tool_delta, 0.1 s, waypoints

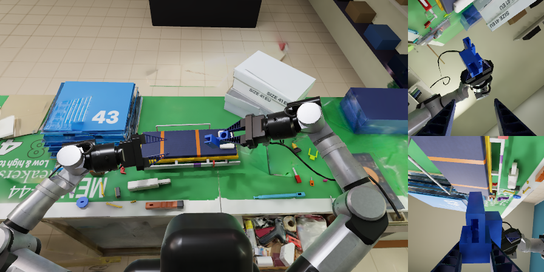R 104 671 492, -81 57 16, -5 20 -98, 30. L -103 674 443, 94 12 32, -19 -59 79, 46. Camera 922, 3 81 59, 100 -4 0

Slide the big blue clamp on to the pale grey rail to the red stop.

R500501500500500500470 L491506594530495467497
